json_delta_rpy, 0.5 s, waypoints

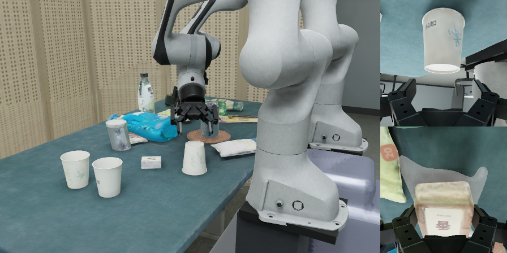R 541 -244 49, -3 40 -91, -100 -7 1, 67. L 270 157 112, -48 70 -54, -82 -57 -1, 74. Camera -196 990 428, 48 -83 -30, -86 -50 0

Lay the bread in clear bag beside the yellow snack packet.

{"right": {"position": {"x": -1.5, "y": 0.7, "z": 1.8}}, "left": {"position": {"x": 3.2, "y": -0.6, "z": -5.6}, "rotation": {"roll": -0.1, "pitch": 0.7, "yaw": -0.3}}}
